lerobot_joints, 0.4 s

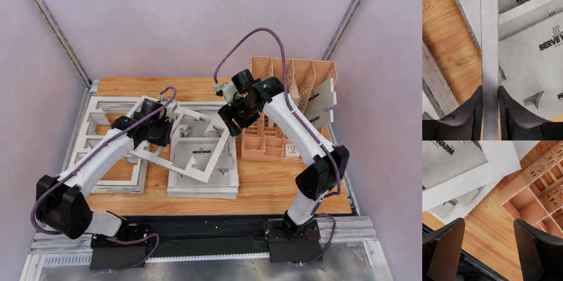R joints 29 100 105 -72 -8 -11, 313 -115 222, 26 30 -92, 67 -74 -5, 56. L joints -27 82 68 -40 1 -3, 310 143 163, 50 -28 -82, -42 -91 5, 13. Camera -139 5 936, 49 -3 -87, -4 -100 2
{"right_j1.pos": 29.0, "right_j2.pos": 100.3, "right_j3.pos": 104.9, "right_j4.pos": -72.0, "right_j5.pos": -8.1, "right_j6.pos": -11.1, "right_grip.pos": 67, "left_j1.pos": -27.0, "left_j2.pos": 82.4, "left_j3.pos": 68.2, "left_j4.pos": -39.9, "left_j5.pos": 0.9, "left_j6.pos": -3.1, "left_grip.pos": 15}

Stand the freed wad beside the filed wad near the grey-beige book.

{"right_j1.pos": 28.7, "right_j2.pos": 96.3, "right_j3.pos": 100.3, "right_j4.pos": -71.2, "right_j5.pos": -15.8, "right_j6.pos": -26.6, "right_grip.pos": 68, "left_j1.pos": -27.1, "left_j2.pos": 82.7, "left_j3.pos": 68.5, "left_j4.pos": -40.0, "left_j5.pos": -18.4, "left_j6.pos": -23.2, "left_grip.pos": 0}
